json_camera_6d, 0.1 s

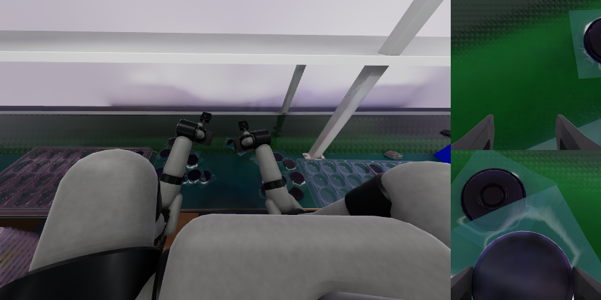R 86 -25 713, -16 6 99, 97 -17 17, 62. L -92 -58 685, 21 5 98, 94 27 -22, 40. Base. Camera 556, 1 -69 -72
{"right": {"position": [0.086, -0.025, 0.713], "rotation": [-0.174, -0.984, 0.028, 0.972, -0.167, 0.167], "gripper": 0.062}, "left": {"position": [-0.092, -0.058, 0.685], "rotation": [0.278, -0.960, -0.013, 0.936, 0.274, -0.220], "gripper": 0.040}, "base": [0.000, 0.000, 0.000]}

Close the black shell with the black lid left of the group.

{"right": {"position": [0.072, -0.034, 0.722], "rotation": [-0.176, -0.984, 0.025, 0.969, -0.169, 0.177], "gripper": 0.051}, "left": {"position": [-0.104, -0.049, 0.678], "rotation": [0.270, -0.963, -0.006, 0.936, 0.264, -0.231], "gripper": 0.040}, "base": [0.000, 0.000, 0.000]}
